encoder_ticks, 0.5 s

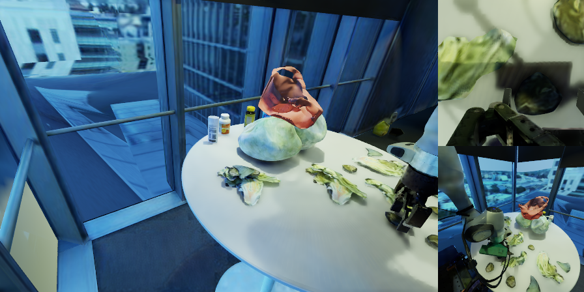R joints -7 17 -4 -154 5 168 -47, 392 -89 14, -1 0 -100, -54 84 0, 75. Camera 312 557 444, 73 -48 -48, -53 -85 5
1971,2245,1998,300,2101,3961,1511,75

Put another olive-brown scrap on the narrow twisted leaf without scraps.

1959,2265,2010,315,2108,3974,1508,52
